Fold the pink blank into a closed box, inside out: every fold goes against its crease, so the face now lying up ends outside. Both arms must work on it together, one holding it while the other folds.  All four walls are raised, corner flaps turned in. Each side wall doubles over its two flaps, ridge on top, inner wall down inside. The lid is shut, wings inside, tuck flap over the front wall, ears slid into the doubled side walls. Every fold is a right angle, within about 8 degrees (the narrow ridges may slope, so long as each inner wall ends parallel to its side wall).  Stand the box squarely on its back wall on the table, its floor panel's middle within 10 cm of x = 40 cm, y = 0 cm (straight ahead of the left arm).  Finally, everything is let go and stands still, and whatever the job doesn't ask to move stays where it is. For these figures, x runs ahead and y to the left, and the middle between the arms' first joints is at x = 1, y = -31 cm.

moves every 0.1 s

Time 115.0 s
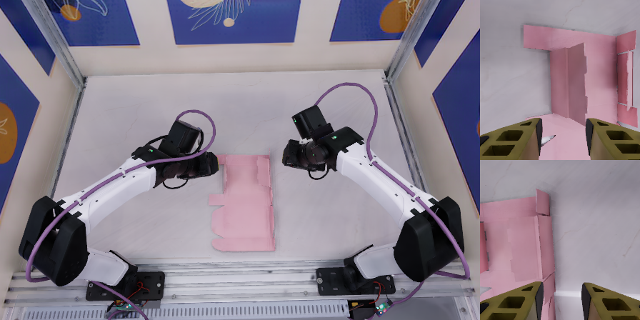C560 R535707369479590538596525493029 L475711368538583541591460498035

R503493501505493506500 L501498503500495513500
R497495500505494505500 L503498503500495513500
R497495500504495505500 L506498503501496513500
R497494501505496505500 L504498502501497512500
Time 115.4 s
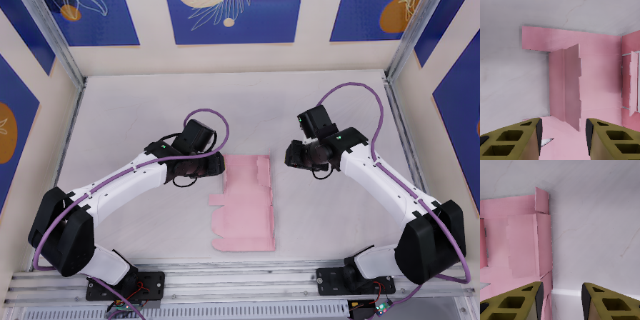C560 R535707369477590537596526496029 L479712368530586541594467499035

R498493502505497505500 L501498502501496512500
R498493502505497505500 L501497502500496512500
R498493503505498504500 L502497502500497511500
R498495504504499503500 L502498502501497511500
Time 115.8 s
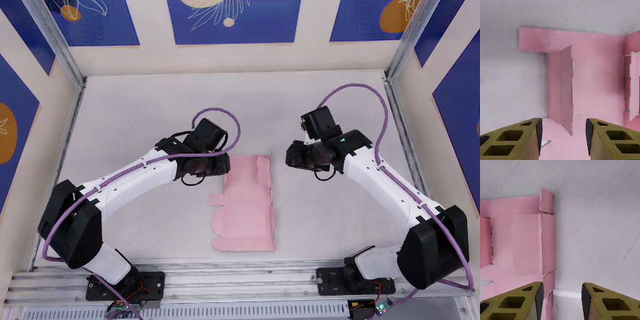C560 R535705369474588539596529499029 L482712369525588541596473500035

R498498503502499502500 L498498501501497509500
R499500502 L495498500501497508500
L494497501501497507500
L494496501501498506500
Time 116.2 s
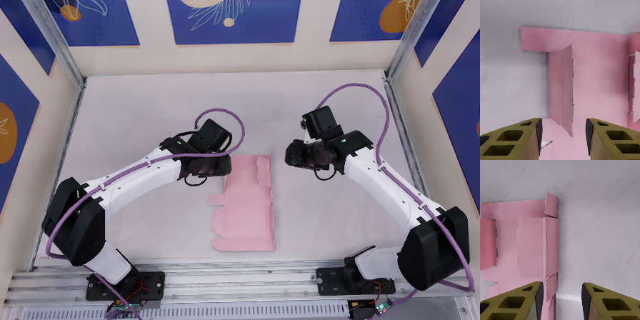C560 R535705369472587540595531500029 L482712369522589541597476500035

L495495501501498505500
L496496501501498505500
L497497501500498504500
L497499500500499503500
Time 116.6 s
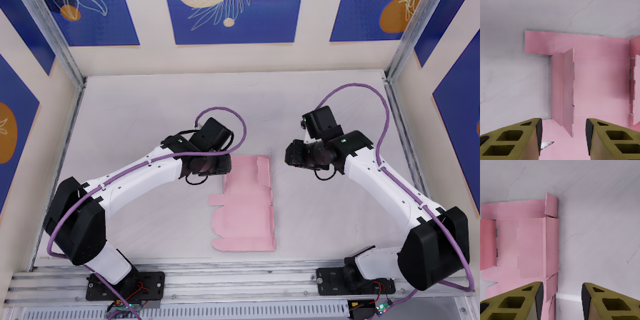C560 R535705369472587540595531500029 L481711369519589542598479501035

L497501499
L498501499
hold
hold
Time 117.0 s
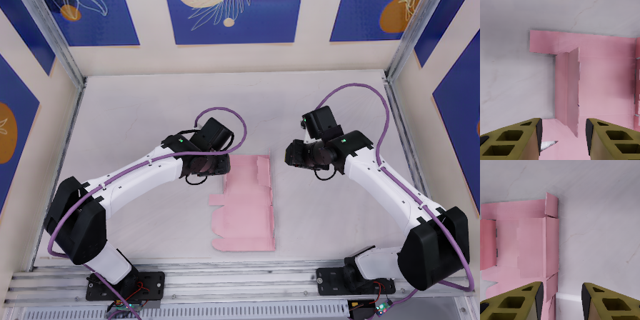C560 R535705369472587540595531500029 L481711369517589542598481502035

hold
L505508503500500501500
L510517507
L513523510500501502500
L515521513502501501500
L514513515504500499500
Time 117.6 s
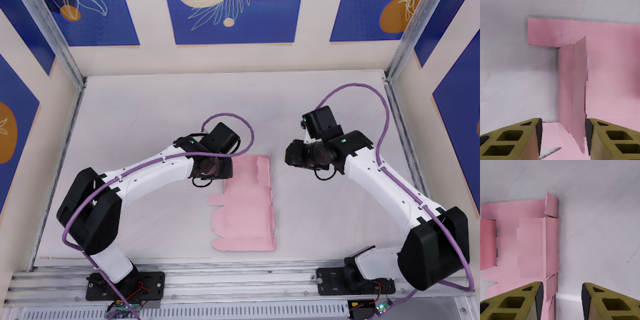C560 R535705369472587540595531500029 L482720369512592538599487502035

L513507516505500498500
L511506516505500497500
L510505515505500497500
L509502513504500496500
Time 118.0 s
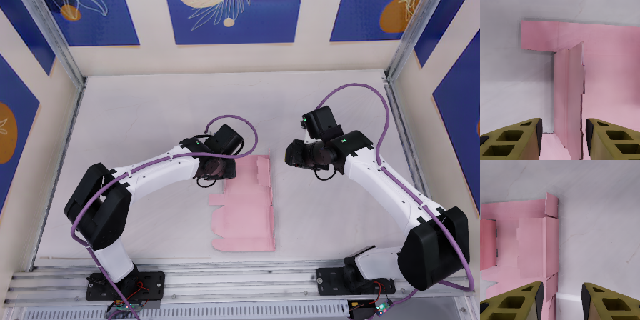C560 R535705369472587540595531500029 L484723371511591539599487502035

L508502512504500497500
L507504512504500497500
L506506512503500497500
L506507512503500497500
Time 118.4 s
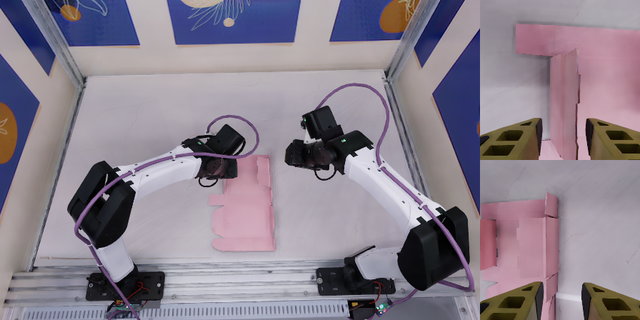C560 R535705369472587540595531500029 L485724373512591540599486502035

L505505511503500498500
L504503509503501498500
L503501508503501498500
L503500508503500498500
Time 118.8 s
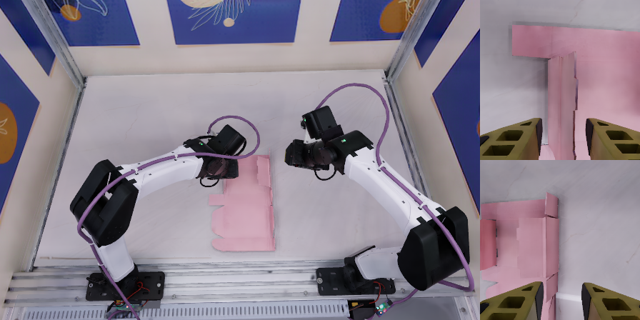C560 R535705369472587540595531500029 L486725373512591540599486502035

L503500507502500498500
L502501507502500498500
L502501506
L501501504
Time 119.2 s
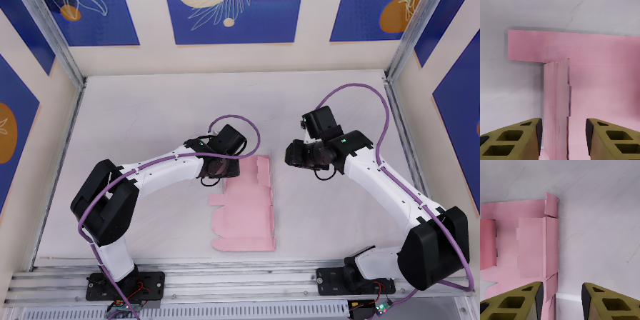C560 R534705369472587540595531500029 L487725374514590541599485501035

L500501502
L498502500
L498502499
L498503499
L498503498
L498502498
L499502498
L499502498
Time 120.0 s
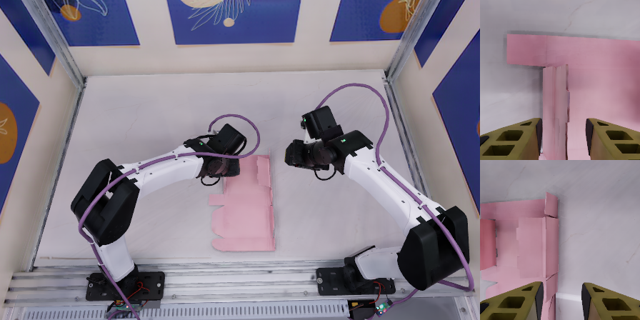C560 R535705369472587540595531500029 L487725375514590542599484501035

L499501498
hold
hold
hold
L500500499500500500465
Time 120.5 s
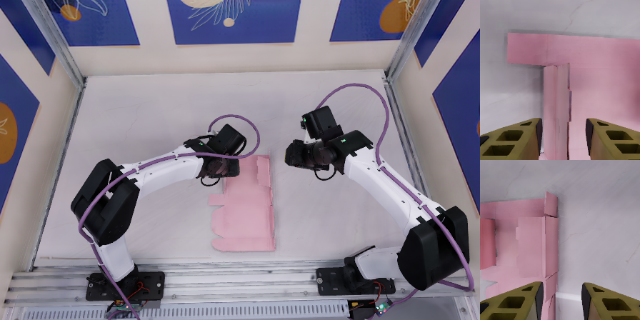C560 R535705369472587540595531500029 L487725375514590542599484501025

L500500499500501500465
L500500499500500500485
hold
hold
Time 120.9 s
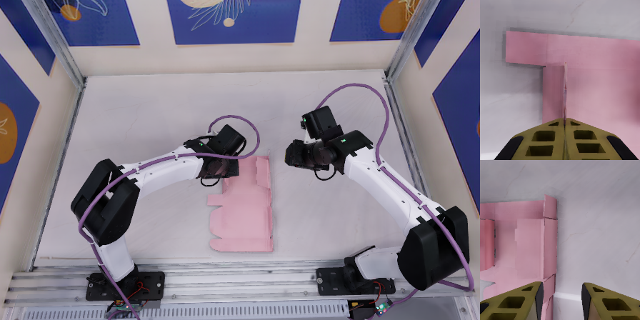C560 R535705369472587540595531500029 L486726375514590542599485501001

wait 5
L493499500500500493499
L484500500500500486499
L477501500500500480499
L474501500500500478499
